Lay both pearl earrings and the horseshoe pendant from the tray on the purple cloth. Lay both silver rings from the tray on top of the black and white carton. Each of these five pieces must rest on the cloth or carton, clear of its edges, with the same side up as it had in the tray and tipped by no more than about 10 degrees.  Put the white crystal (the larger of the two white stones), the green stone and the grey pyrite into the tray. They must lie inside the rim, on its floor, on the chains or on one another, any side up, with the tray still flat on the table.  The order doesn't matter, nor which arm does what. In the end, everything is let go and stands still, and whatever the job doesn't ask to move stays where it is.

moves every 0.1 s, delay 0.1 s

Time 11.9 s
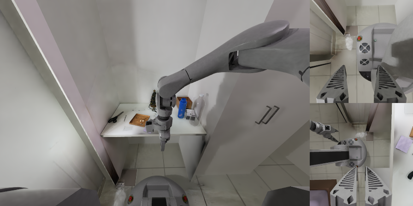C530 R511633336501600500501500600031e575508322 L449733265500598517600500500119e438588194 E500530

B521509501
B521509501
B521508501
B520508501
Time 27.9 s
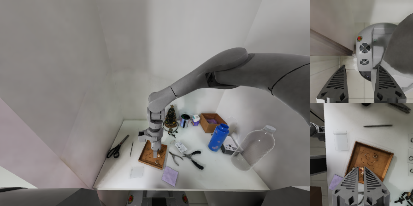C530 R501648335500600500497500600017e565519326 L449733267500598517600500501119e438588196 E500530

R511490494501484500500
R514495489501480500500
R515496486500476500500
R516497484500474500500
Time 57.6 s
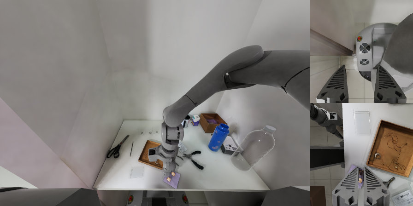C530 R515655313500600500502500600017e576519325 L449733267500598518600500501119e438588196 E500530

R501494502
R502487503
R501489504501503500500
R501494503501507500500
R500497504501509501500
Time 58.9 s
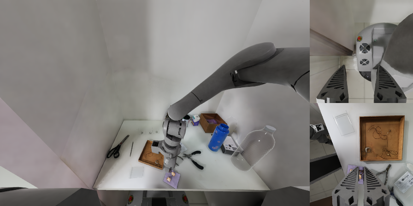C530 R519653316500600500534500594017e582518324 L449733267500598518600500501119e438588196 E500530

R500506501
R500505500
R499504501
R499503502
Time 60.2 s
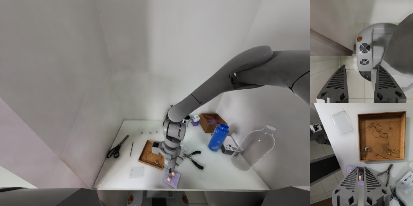C530 R519655316500600500535500594017e582520324 L449733267500598518600500501119e438588196 E500530

R500501500500500500508
hold
hold
hold
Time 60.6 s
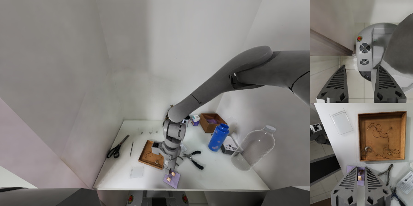C530 R519655316500600500535500594026e582519324 L449733267500598518600500501119e438588196 E500530

hold
R500491501
R500483500
R496477503500502500507
R493475506500503500507
R488483511500509500505
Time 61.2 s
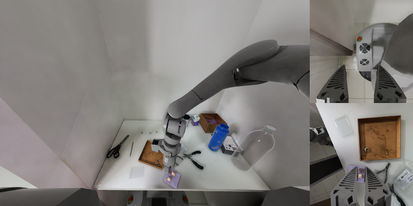C530 R517648316500600500538500593031e581516324 L449733267500598518600500501119e438588196 E500530

R485492515500515500500
R478498520501521500500
R473500521501525500500
R473502519500523501500
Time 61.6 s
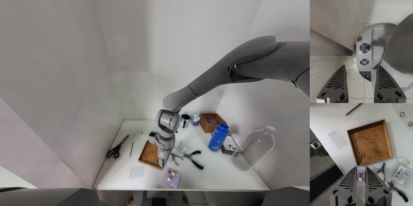C530 R509647325501600500566500575032e577515325 L449733267500598518600500501119e438588196 E500530

R476502517500521501500
R482501512500516500500
R486501508500511500500
R492500503500505501500
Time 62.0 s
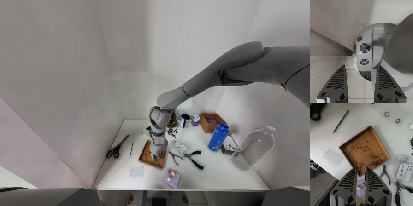C530 R503648329501600500579499561032e573517326 L449733267500598518600500501119e438588196 E500530

R495499500e497496500
R497499498e497495500
R498498498
R498498498
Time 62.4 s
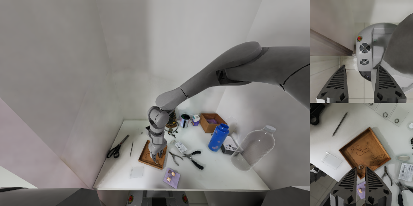C530 R502648329500600500580500560032e572517326 L449733267500598518600500501119e438588196 E500530

R499498498
R499498499
hold
hold
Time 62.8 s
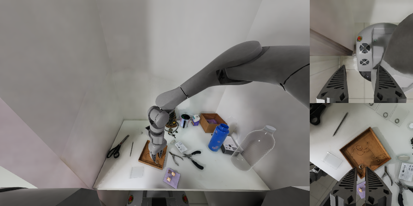C530 R502647329500600500580500560032e572517326 L449733267500598518600500501119e438588196 E500530

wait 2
R500506499
R500513499
R501517500
R501516500
R501513500
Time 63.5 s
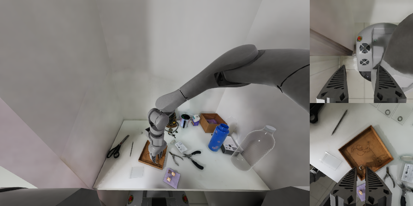C530 R502652329500600500580500560032e571520326 L449733267500598518600500501119e438588196 E500530

R501511500
R500509501
R500507501
R501506501
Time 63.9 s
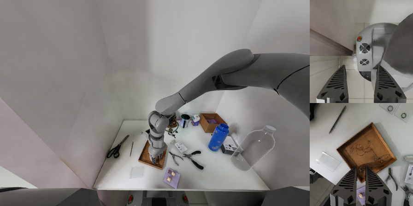C530 R502654329500600500580500560032e571521326 L449733267500598518600500501119e438588196 E500530

R501505501
R501504501
R501504501
R501504501
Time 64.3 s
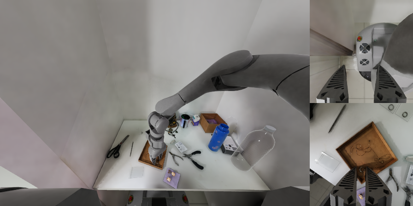C530 R502655329500600500580500560032e571522326 L449733267500598518600500501119e438588196 E500530

R501503501
R501502501
R501502501
R500502501
hold
R500501500500500500495
R501501500500500500495
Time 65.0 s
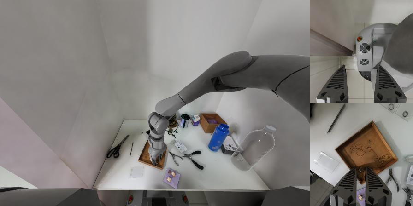C530 R502656329500600500580500560031e570522326 L449733267500598518600500501119e438588196 E500530

R501501500500500500495
R500499500500500500494
R500499500500500500495
R501499500500500500494
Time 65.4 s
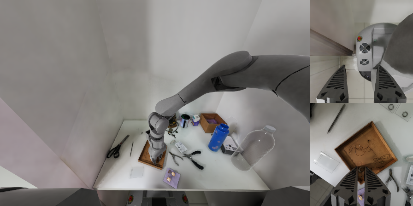C530 R502656329500600500580500560022e571522326 L449733267500598518600500501119e438588196 E500530

R500499500500500500494
R500499499500500500495
R500499499500499500495
R500499499500499499507
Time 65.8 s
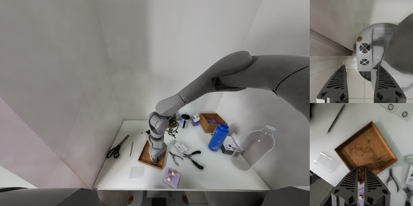C530 R502656329500600500580500560021e571522326 L449733267500598518600500501119e438588196 E500530

hold
hold
hold
hold
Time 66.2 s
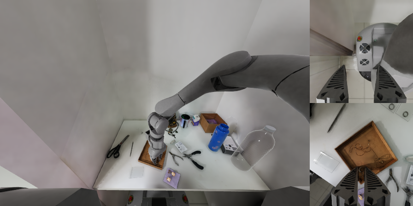C530 R502656329501600500580500560021e570522326 L449733267500598518600500501119e438588196 E500530

hold
R500491501
R500483501
R506474504
R512468507
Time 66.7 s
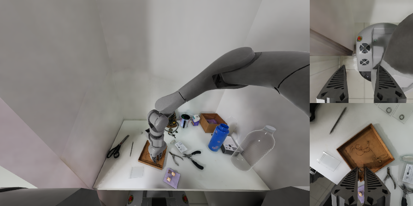C530 R503650329501600500580500560021e573518325 L449733267500598518600500501119e438588196 E500530

R527473517500497501500
R539480524501495501500
R548485527501496500500
R549484528500496501500
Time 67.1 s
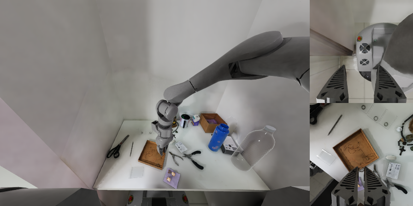C530 R519640339500600501576500566021e585511322 L449733267500598518600500501119e438588196 E500530

R551484529500495501500
R552485531501496500500
R552486530501496500500
R553487530500496501500
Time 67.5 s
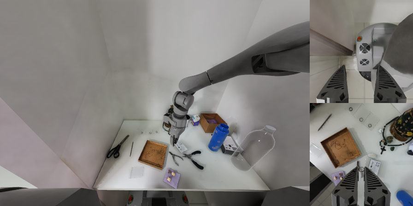C530 R539634351499600502570500572021e597509316 L449733267500598518600500501119e438588196 E500530

R553489529500496501500
R551489529500496501500
R550490528500496501500
R551491529501497501500e514494488
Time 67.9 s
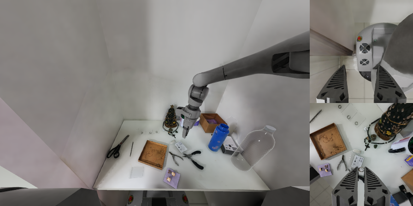C530 R558630362498600502565500576021e605509311 L449733267500598518600500501119e438588196 E500530

R551492529500497501500e511491489
R547489534502495501500
R549490531502495501500
R551492527501495501500
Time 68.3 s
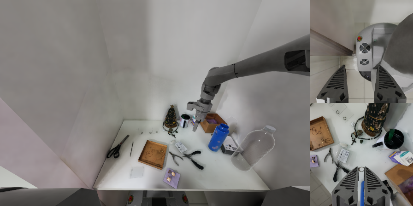C530 R582627375497600502559500581021e610508306 L449733267500598518600500501119e438588196 E500530

R553493520501497501500
R555495514501498500500
R558497506
R558499500501500499500
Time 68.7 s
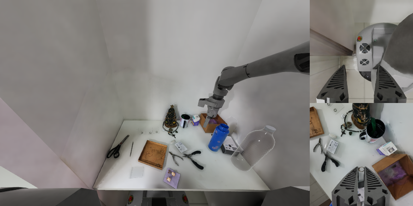C530 R603625379498600503557499582021e614508302 L449733267500598518600500501119e438588196 E500530

R558500495
R557500493501500499500
R549501482500500498500
R540503471498500498500
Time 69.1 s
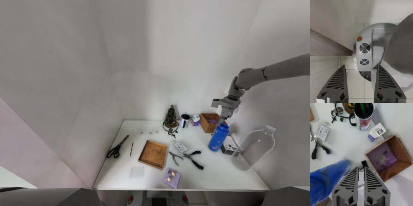C530 R626626375501600503558497582021e620510295 L449733267500598518600500501119e438588196 E500530

R523504463497499499500
R512505458496499499500e517505470
R505503468497499500500e514509475
R501503476498501501500
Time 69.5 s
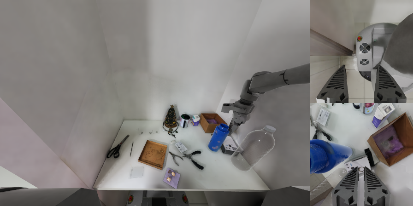C530 R634627360503600499557500582021e626510286 L449733267500598518600500501119e438588196 E500530

R500502487
R500501495
R501501498
R502501498
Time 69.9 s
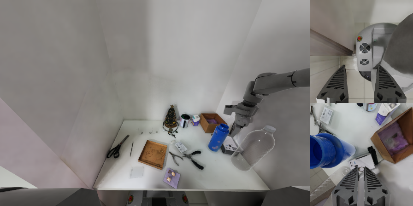C530 R633627358502600498557500582021e627511283 L449733267500598518600500501119e438588196 E500530

R502501498
R501502498
R501501498
R500501499
hold
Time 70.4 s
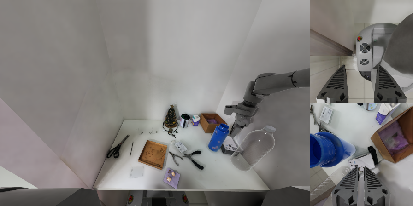C530 R634628357503600498557500582021e628511283 L449733267500598518600500501119e438588196 E500530

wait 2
R501510499
R501519498
R501526498
R500529498
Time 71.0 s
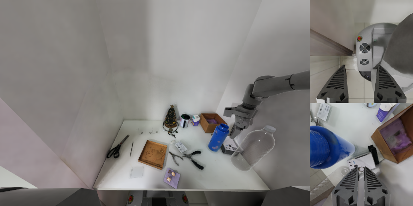C530 R635633357503600498557500582021e628514283 L449733267500598518600500501119e438588196 E500530

R500525497e500519503
R500519498e501517501
R502515495
R502511495
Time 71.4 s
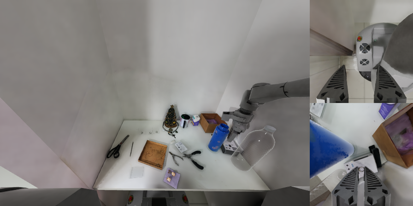C530 R635641356503600498557501582021e628519284 L449733267500598518600500501119e438588196 E500530

R501506500
R500504501
R499503501
R499502502
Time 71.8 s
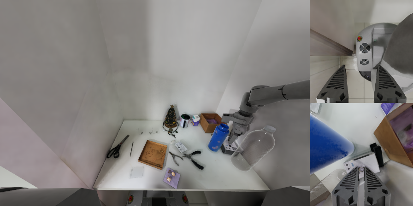C530 R635643356503600497557500582021e628520284 L449733267500598518600500501119e438588196 E500530

R498501502
R498501502
R498501502
R498500502
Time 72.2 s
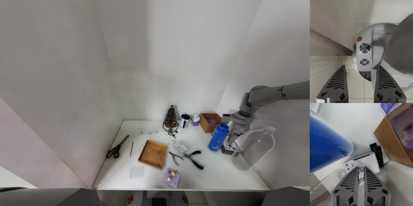C530 R635643356503600497557501582021e628520285 L449733267500598518600500501119e438588196 E500530

R500500501
hold
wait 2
R500500500499500500514
R500500500499500500514
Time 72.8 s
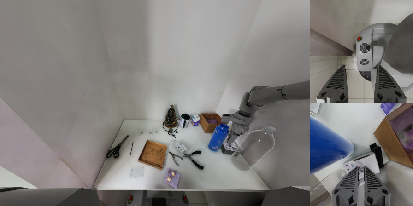C530 R635643357503600497557501582029e627520285 L449733267500598518600500501119e438588196 E500530

R499500499500499500509
hold
hold
hold
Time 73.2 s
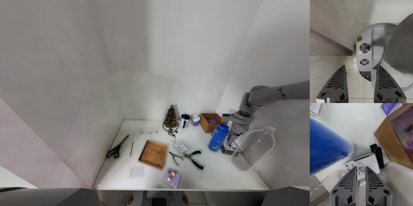C530 R634643356502600497557501582034e628520285 L449733267500598518600500501119e438588196 E500530

hold
R501491500
R500482501
R498468503
R499459504
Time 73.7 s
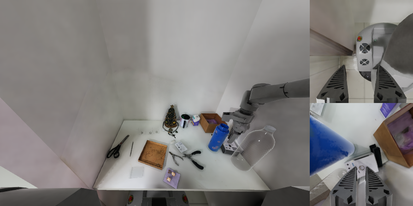C530 R634637356503600497556501583034e627517284 L449733267500598518600500501119e438588196 E500530

R497465517502501500500
R495477528503501501500
R488487539504501502500
R482496543504500502500
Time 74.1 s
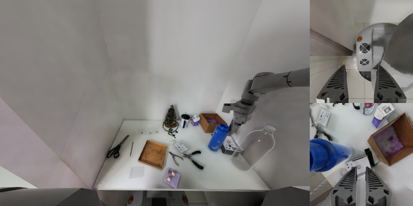C530 R632625367501600502557498582034e625514288 L449733267500598518600500501119e438588196 E500530

R468503533502501501500
R456506521500503501500
R447507509499505501500
R442509503499506501500
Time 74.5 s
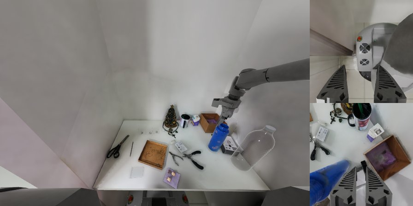C530 R612626380499600505561497579034e618514299 L449733267500598518600500501119e438588196 E500530

R440510501499506501500
R441511500499505501500
R443516501499505501500
R444520502498505501500
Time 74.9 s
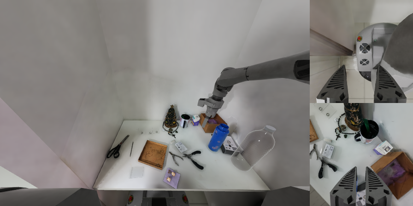C530 R590628383497600507567497574034e612516306 L449733267500598518600500501119e438588196 E500530

R446525502498505500500
R447528505498505500500
R447530505498505501500
R447530505499506501500
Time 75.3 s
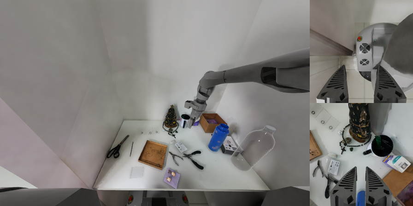C530 R568637387495600507572498569034e600523315 L449733267500598518600500501119e438588196 E500530

R452528504498505500500
R456526503498504500500e462516516
R465519502499503501500e471509511
R475512504
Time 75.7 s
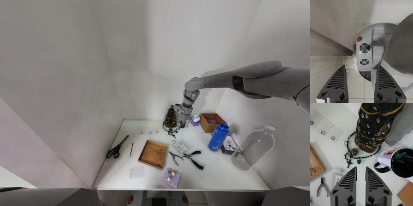C530 R549646390495600507577500564034e588530322 L449733267500598518600500501119e438588196 E500530

R489507501
R496504498
R498502498
R498502498
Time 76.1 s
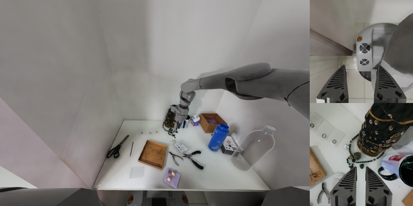C530 R548647391495600507577499564034e585531323 L449733267500598518600500501119e438588196 E500530

R499502498
hold
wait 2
R499502500500505500496
R500504500500508500500
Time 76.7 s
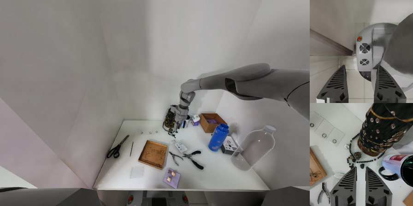C530 R546647391494600507579500561031e584533323 L449733267500598518600500501119e438588196 E500530

R504507498499511499500
R504508497499513499500
R504511497499510499500
R504513496499505499500
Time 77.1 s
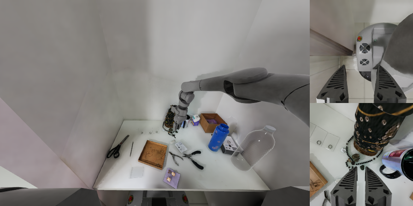C530 R547651391496600508588500548030e583535323 L449733267500598518600500501119e438588196 E500530

R503512497e498499501
R500510499e498498501
R499503505
R499502503
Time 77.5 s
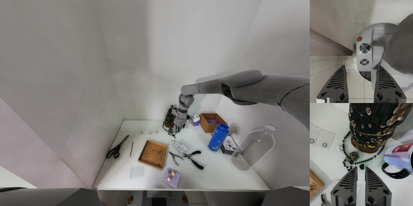C530 R547654390496600507588500547030e583536323 L449733267500598518600500501119e438588196 E500530

R501504501
R502504500
R502503500
R502503499
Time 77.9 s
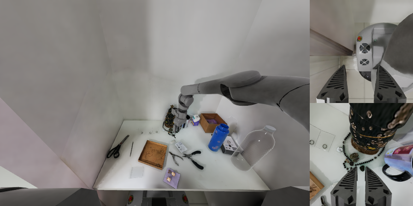C530 R547655390496600507588500547030e582537323 L449733267500598518600500501119e438588196 E500530

R502502499
R502502499
R502502499500500500495
R503501499500500500495
R502501499500500500494
R501500500500500500494
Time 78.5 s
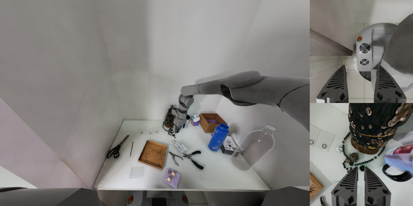C530 R547655390496600507588500547023e583537323 L449733267500598518600500501119e438588196 E500530

R501500500500500500494
R501500500500500500494
R500500500500500500494
R500500500500500500494
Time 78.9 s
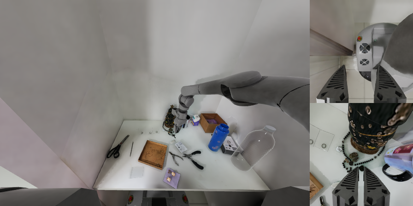C530 R548655390496600507588500547017e583537323 L449733267500598518600500501119e438588196 E500530

R500500500500500500495
R500500500500500500507
hold
hold
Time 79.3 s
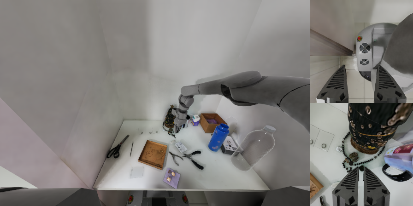C530 R548655390496600507588500547017e583537323 L449733267500598518600500501119e438588196 E500530

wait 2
R500491500
R500482499
R495475494500497500500
R489473490500494500500
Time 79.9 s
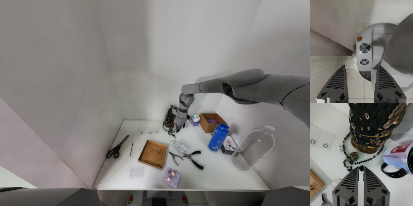C530 R547650388496600507587499550017e585533322 L449733267500598518600500501119e438588196 E500530

R480481483500486500500
R475490477500480500500
R469495471500475501500e503480500
R467496470500472501500e500479501
